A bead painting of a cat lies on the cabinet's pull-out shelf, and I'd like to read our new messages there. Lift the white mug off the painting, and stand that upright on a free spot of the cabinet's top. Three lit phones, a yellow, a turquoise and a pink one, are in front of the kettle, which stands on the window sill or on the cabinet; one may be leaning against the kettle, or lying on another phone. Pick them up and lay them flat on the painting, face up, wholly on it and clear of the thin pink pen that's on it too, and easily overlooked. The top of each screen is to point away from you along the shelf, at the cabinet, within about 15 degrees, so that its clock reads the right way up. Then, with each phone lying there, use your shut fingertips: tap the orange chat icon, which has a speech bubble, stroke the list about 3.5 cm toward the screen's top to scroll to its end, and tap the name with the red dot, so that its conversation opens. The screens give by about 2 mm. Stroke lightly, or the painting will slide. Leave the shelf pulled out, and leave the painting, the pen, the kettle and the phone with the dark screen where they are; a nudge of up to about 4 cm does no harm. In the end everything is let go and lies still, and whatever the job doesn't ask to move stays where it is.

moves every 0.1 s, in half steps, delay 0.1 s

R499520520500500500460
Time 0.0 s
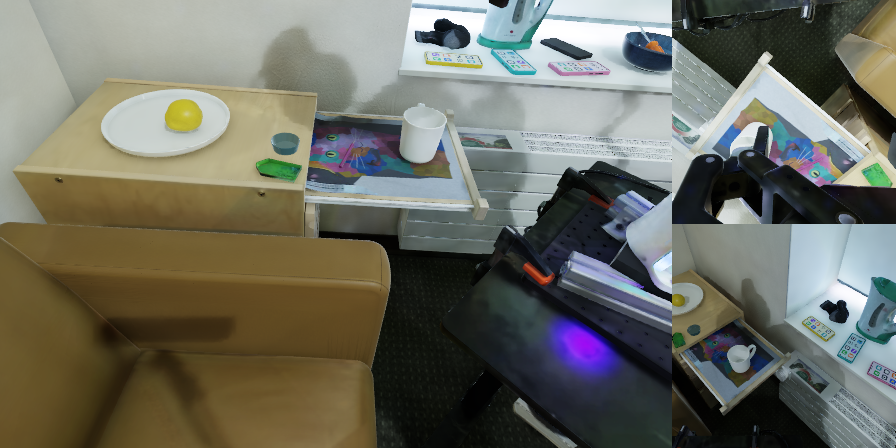C546 R556533372509599507419511443089e656445313

R496542541500500500460
R495560561500500500460
R495570576498498500470
R494574582498498498480
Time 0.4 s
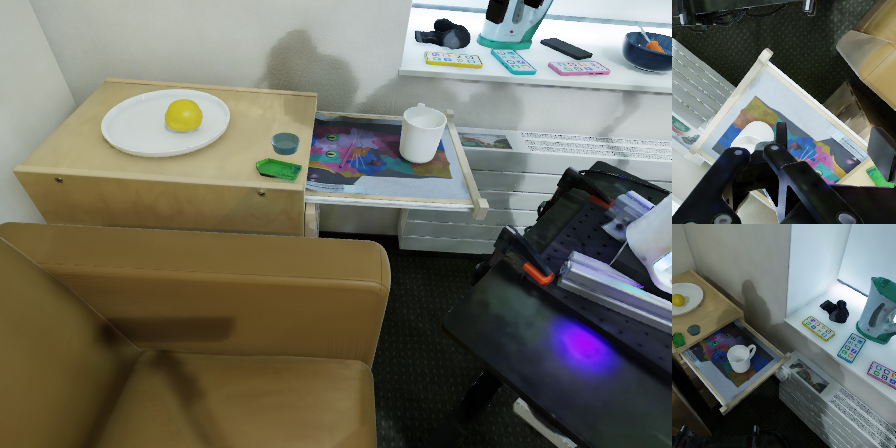C546 R556538376508599507418511444059e654443315

R494556566498498498491
R494556566
R492558568
R491564576
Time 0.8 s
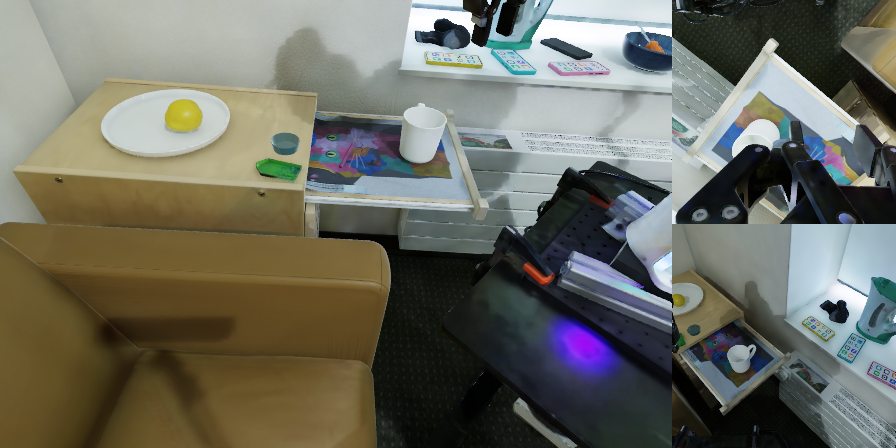C546 R556547385509599506418510444045e645439321

R494552564
R494556564498496500500
R492558568
R491564576
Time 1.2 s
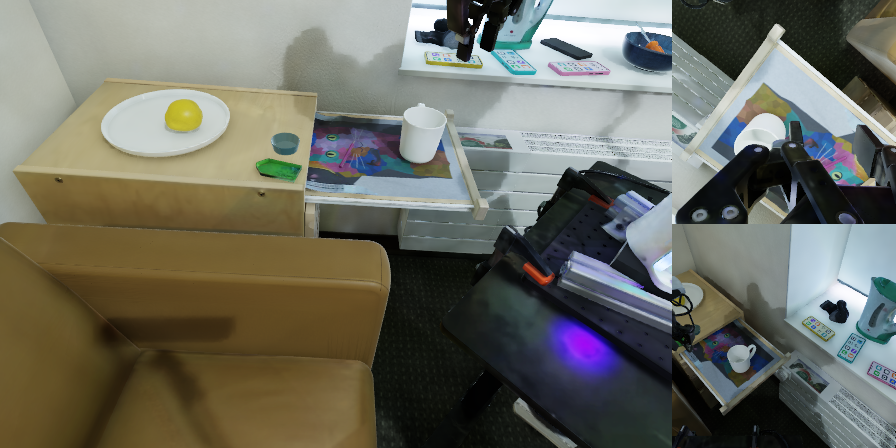C546 R555556393509599505418510444045e638437328

R492552564
R490554566
R486556569
R486564577498494500500
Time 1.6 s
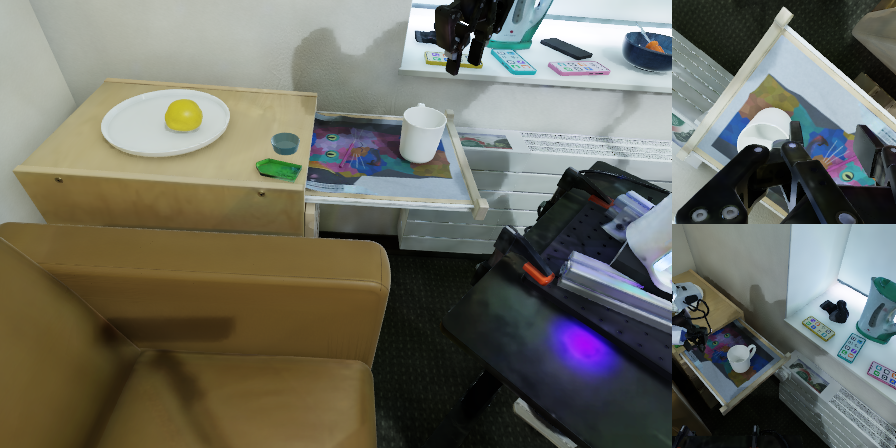C546 R555565401509599505418510444045e630436337

R488552567
R488558569
R487560573
R486568579
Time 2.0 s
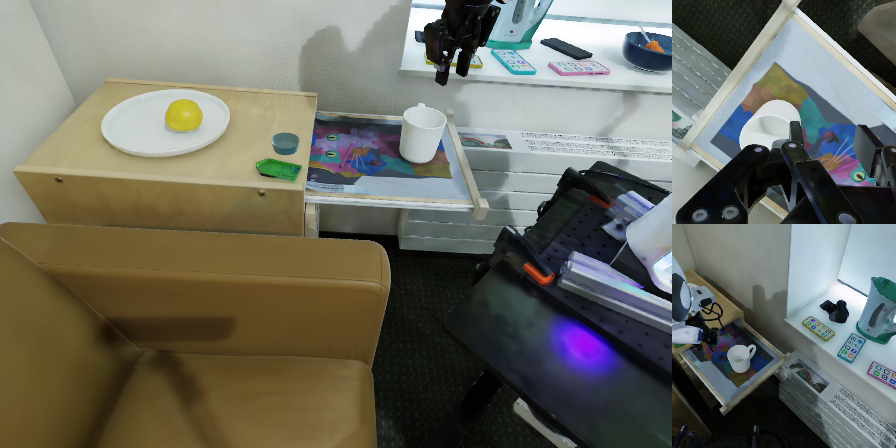C546 R554573409509600504418510443045e623436347

R488556565
R486560567
R486560565
R486558567498498500500
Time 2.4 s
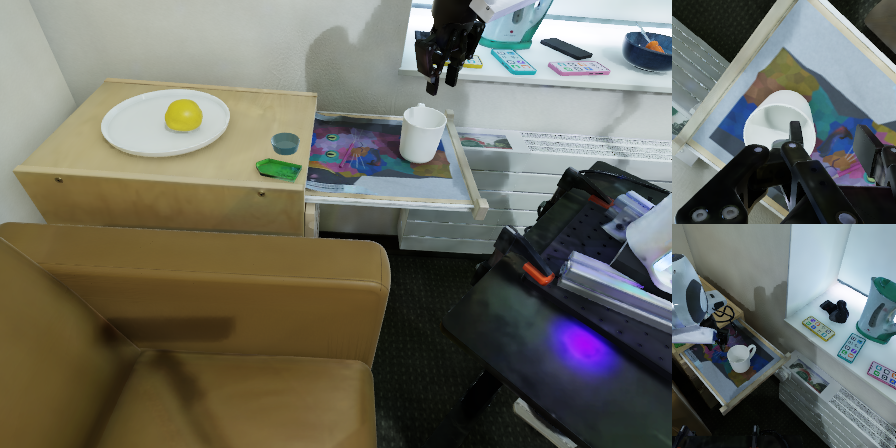C546 R554582417509600504419509442045e617439358

R487554563
R489542550
R489536544
R492530538
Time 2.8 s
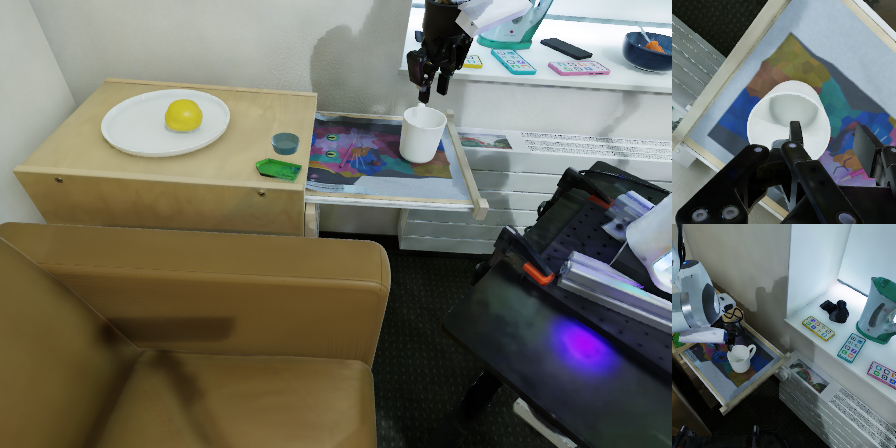C546 R553589423509600502419509442045e612442367

R493524533
R495522531
R494520529
R494518529
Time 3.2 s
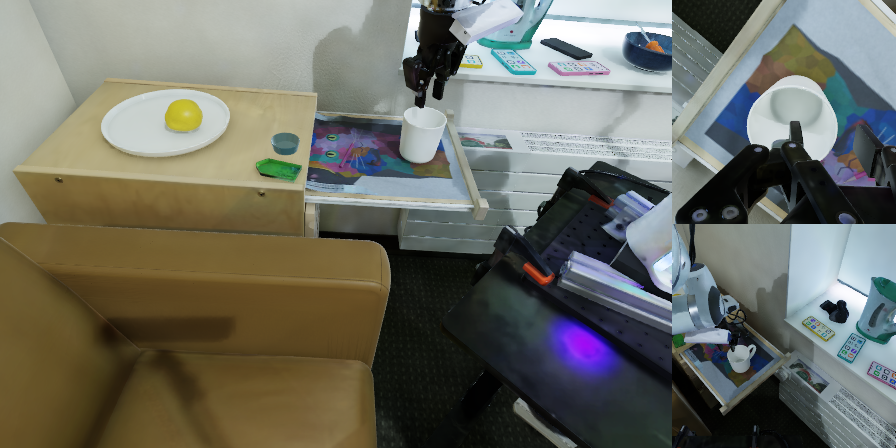C546 R552593426509600502419508442045e610445371

R494518529
R496516529
R496512525
R497508521
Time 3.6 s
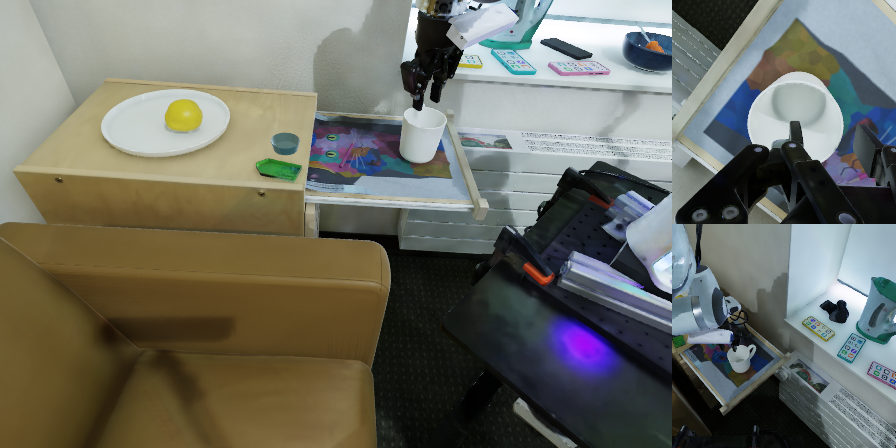C546 R552595428509600502419508441045e608446373

R497504519
R496500517
R496500517
R498500516
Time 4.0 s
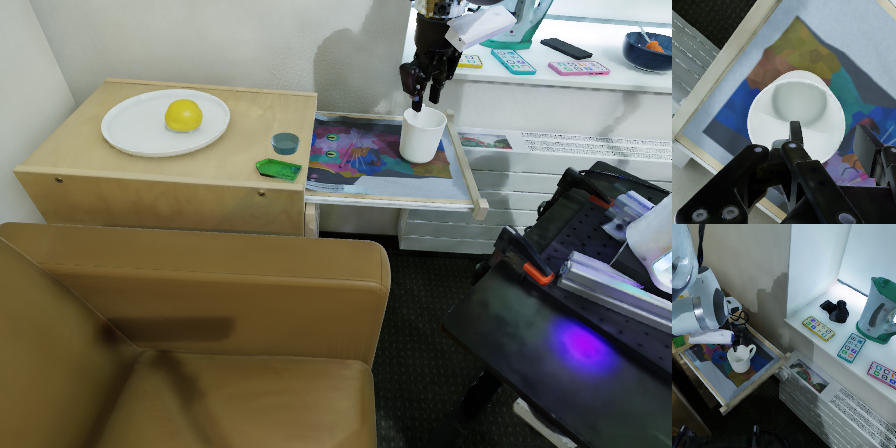C546 R552596428509600502419508441045e608447374

R498500514
R499502508
hold
hold
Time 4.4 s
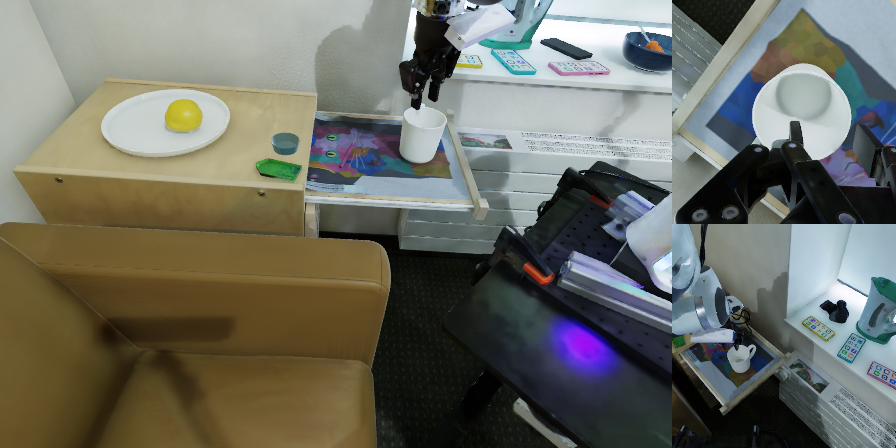C546 R552596430508600503420509441045e608447375

hold
hold
hold
R485516494
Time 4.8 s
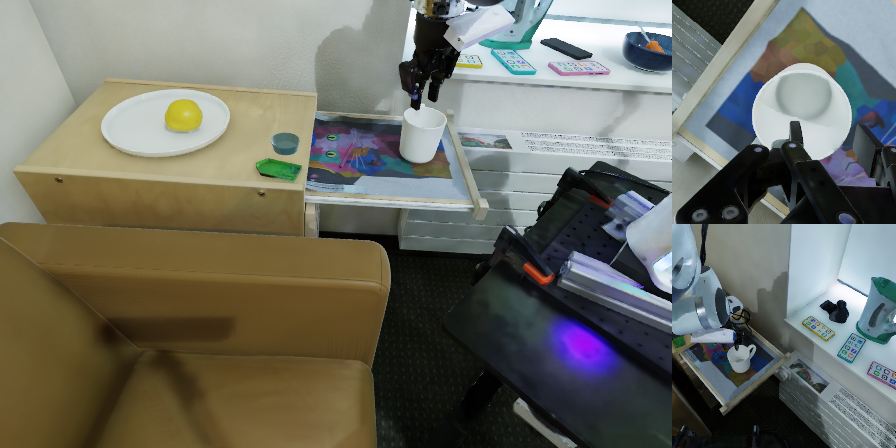C546 R552596430508600503420509441045e607447375

R470536490
R468554491
R472564492
R483554496
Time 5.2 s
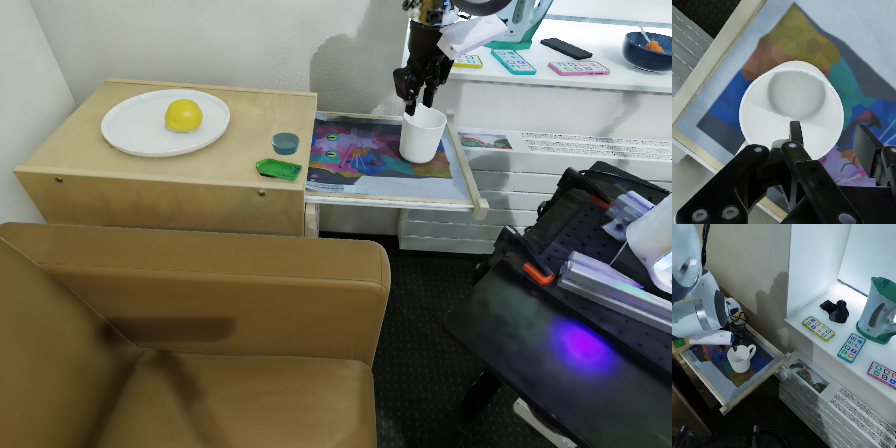C546 R549600429508600503419509441045e605449378

R492548501
R494538503
R496532503
R496520501
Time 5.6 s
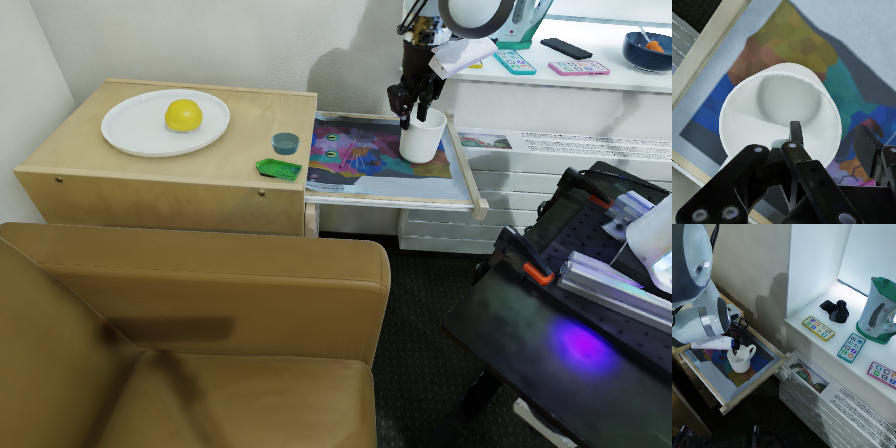C546 R548608429508600503419508441045e602453382

R496518501
R496516501
R496518501
R498520500
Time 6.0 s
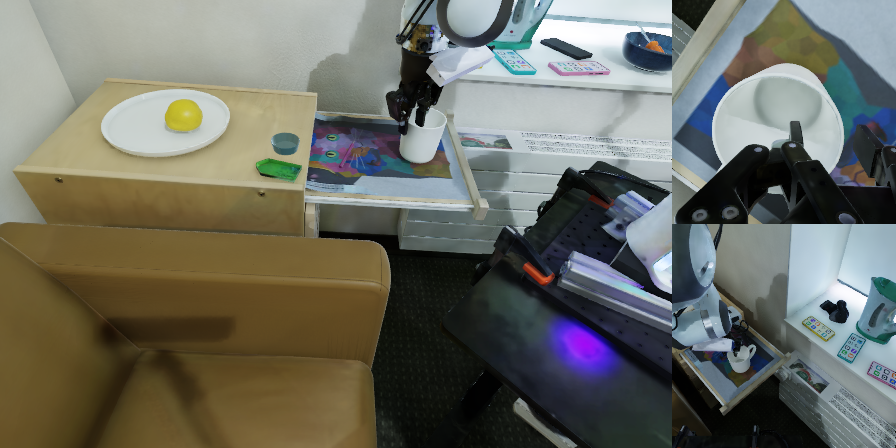C546 R548610429508600503419508441045e600455384

R498520500
R498514500
R496508501
R496504501
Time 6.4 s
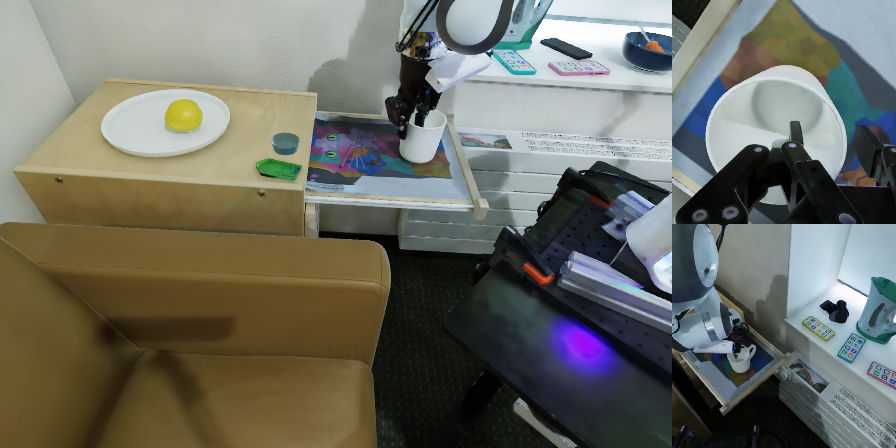C546 R548613429508600503419508441045e599457385

hold
hold
hold
hold
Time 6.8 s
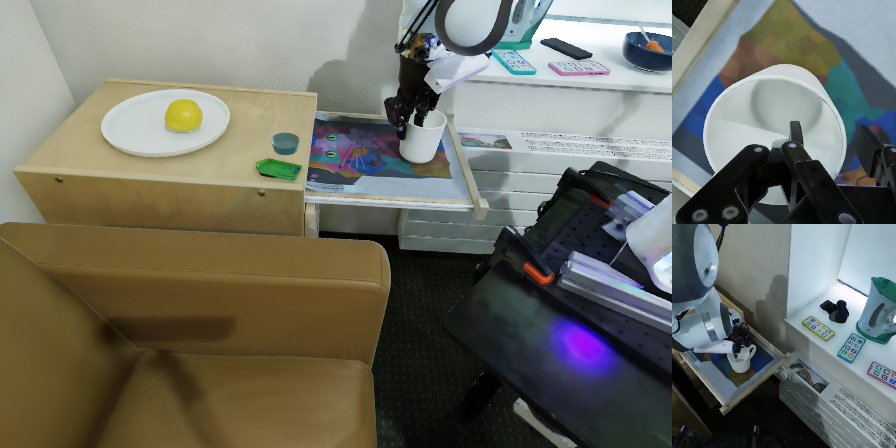C546 R548613429508600503419508441045e598457385

hold
hold
R500498502500500500460
R500496502500500500460
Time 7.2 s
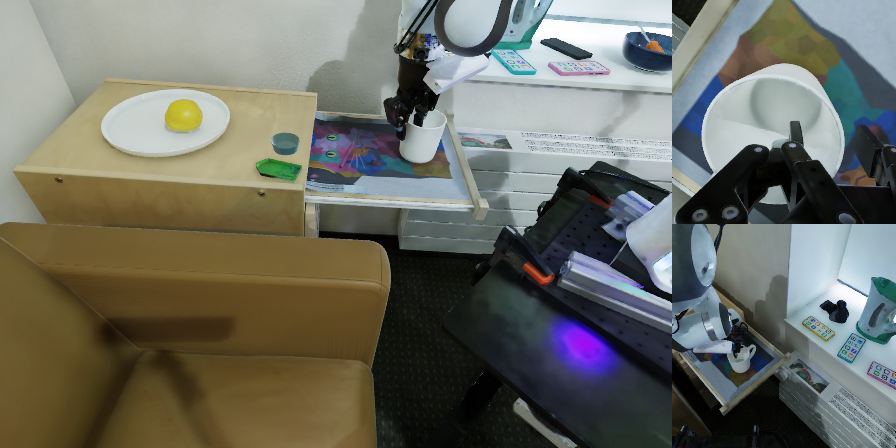C546 R547613429509600503419509441044e598457385

R500496500500500500460
R502498500500500500468
R502498498500500500478
R502498498500500500489
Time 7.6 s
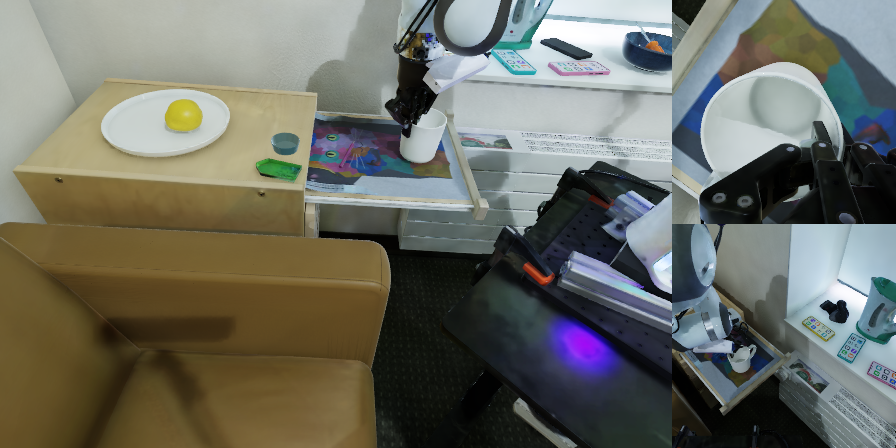C546 R547613429508600503419509441009e598457385

R502496500500500500494
R502496500500500500494
R502470500500500500494
R502442500
R502416500
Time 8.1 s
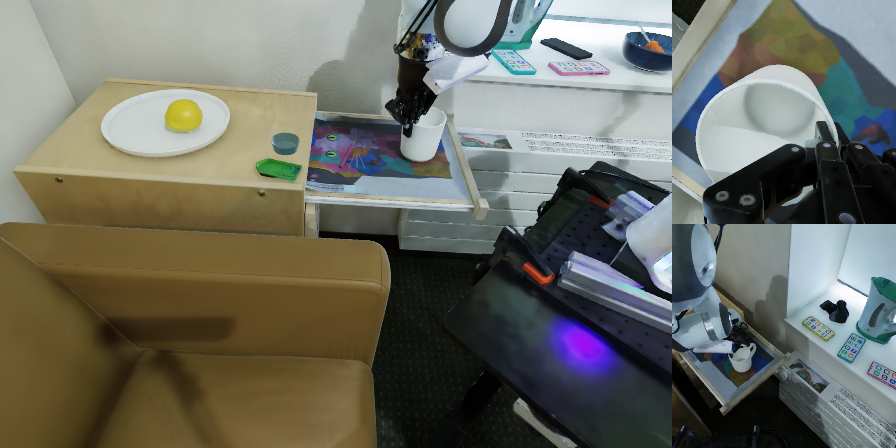C546 R547613429508600504419509441006e598457384

R505394495
R511410490
R516434485
R520460483495496497494
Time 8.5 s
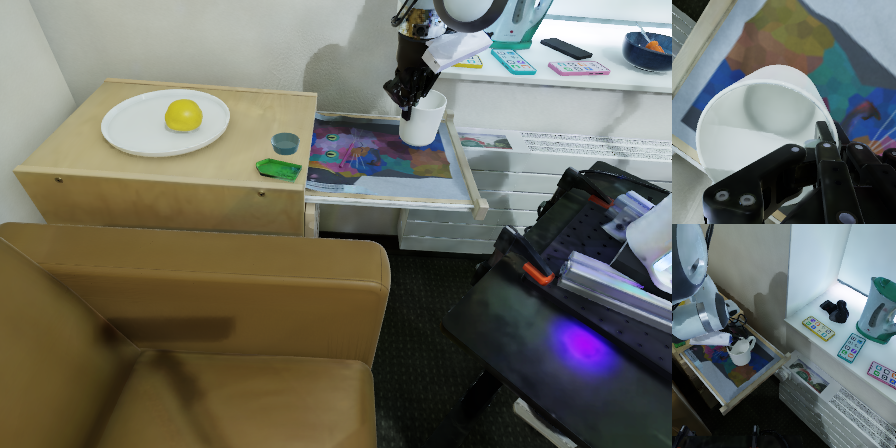C546 R545603431507600505418509443006e602452380

R520478483493496497494
R516484485494496499494
R513484490
R507484495
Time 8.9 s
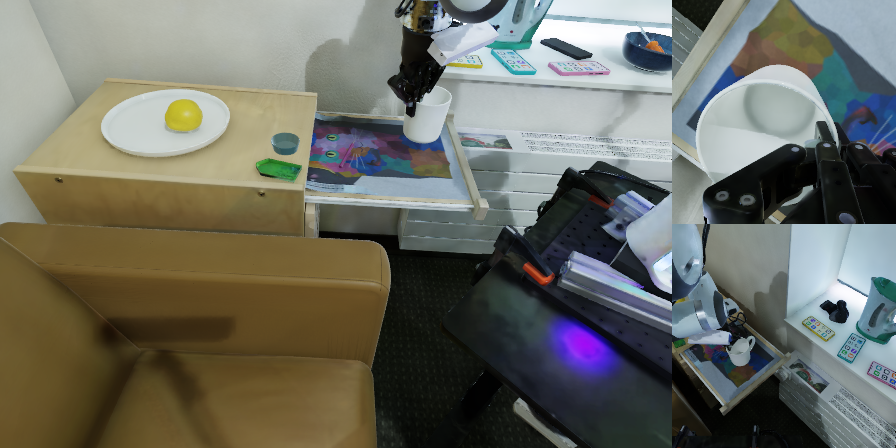C546 R547601429508600504419509442006e604450378

R504488497
R500494500
hold
hold
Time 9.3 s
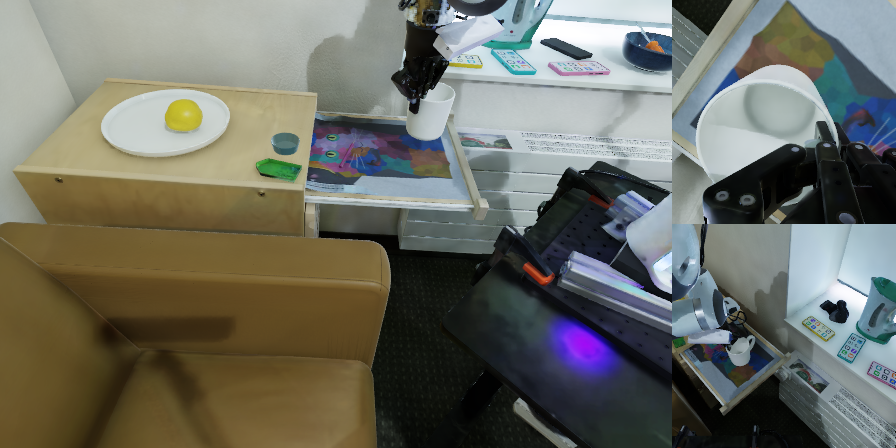C546 R548599429508600503420508441006e605449377

R498504502
R498504502
R498504502
R498504502
R498504502
R498504502
R498504502
R475496508
R452488515
R425484524
R403486529
R395492530
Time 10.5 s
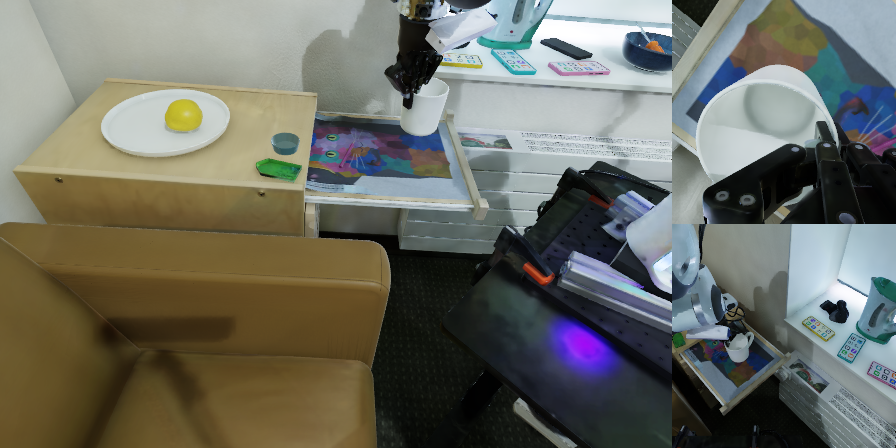C546 R543597431507600504420508441006e604450377

R391500531
R392508533
R392510535
R390512535499506496494
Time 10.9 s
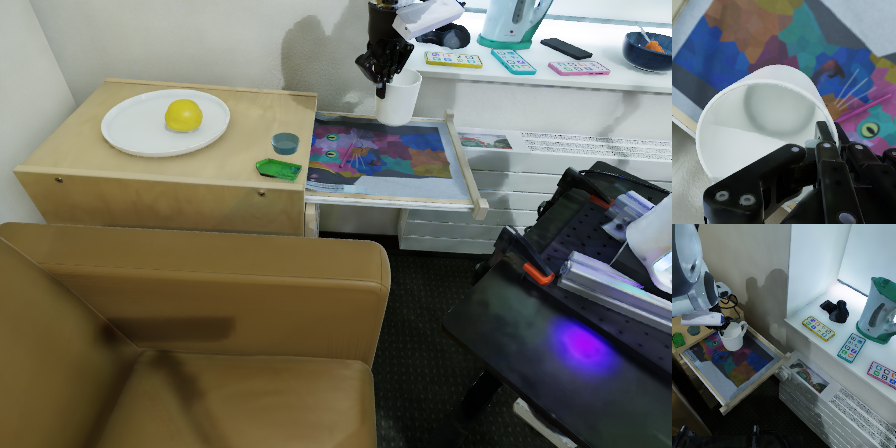C546 R529595435507600503421507439006e599454380

R390512535499506496494
R388512535500506498494
R415514527500506498494
R417516527502506498494
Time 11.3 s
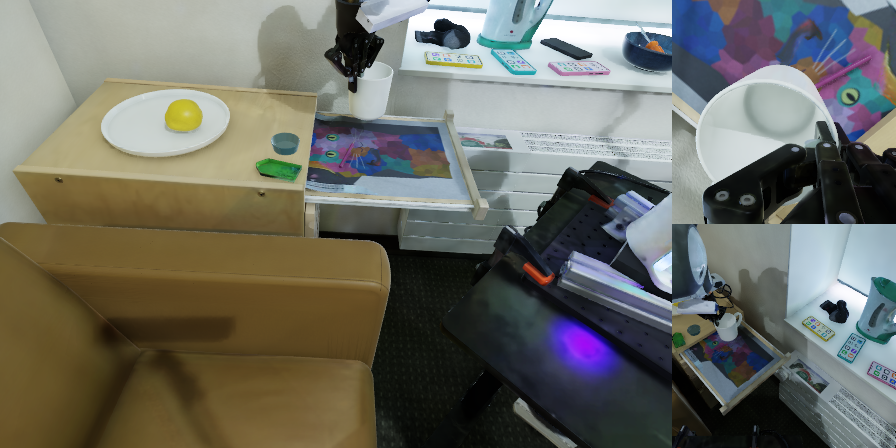C546 R515594439507600503421507439006e592460384

R413516529502506498494
R402514533502506498494
R392514535502506498494
R388518535502506498494
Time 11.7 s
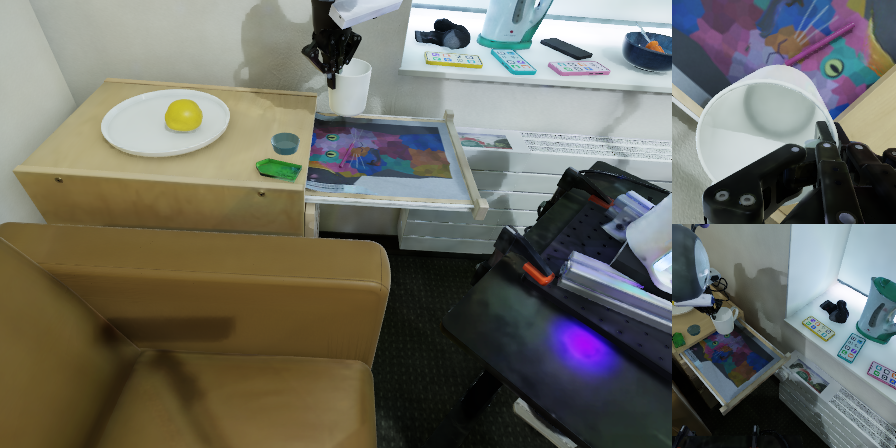C546 R504595442507600503421507439006e586467387

R388522537502508498494
R388526537502508498494
R389530539502508498494
R393532539502506498494
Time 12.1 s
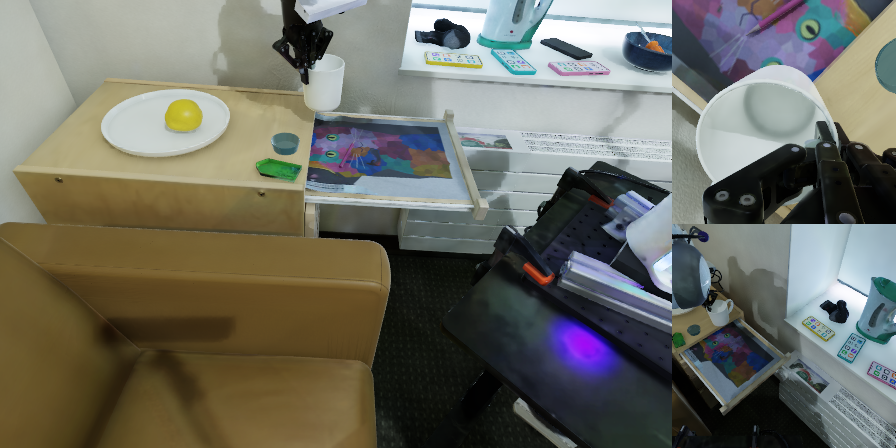C546 R490595446507600502421507439006e579478389

R414530531502506498494
R425534528504506497494
R437536526504504497494
R445534525504504497494
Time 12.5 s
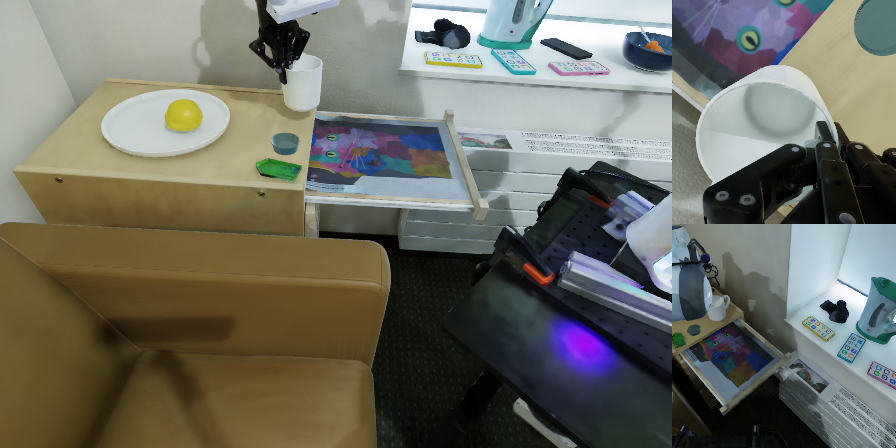C546 R479597449507600502420507440006e573491390

R451532522
R456530519
R468530515
R477530512
